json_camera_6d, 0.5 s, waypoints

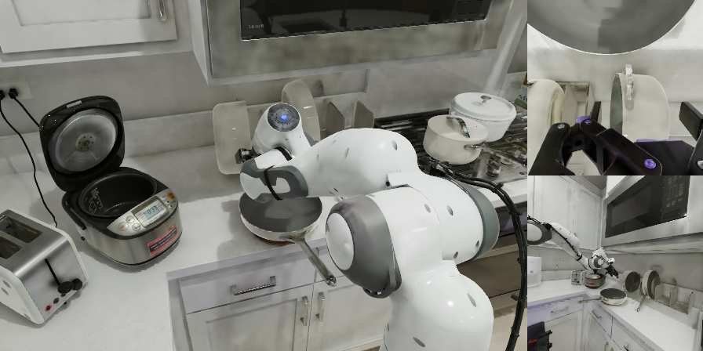R -13 -45 1102, -15 24 96, -97 16 -19, 87. Camera 810, 0 -81 -58
{"arm": {"position": [-0.013, -0.045, 1.102], "rotation": [0.197, 0.959, -0.205, -0.968, 0.157, -0.193], "gripper": 0.087}}

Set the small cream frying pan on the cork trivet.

{"arm": {"position": [-0.013, -0.045, 1.102], "rotation": [0.194, 0.959, -0.206, -0.969, 0.155, -0.192], "gripper": 0.087}}
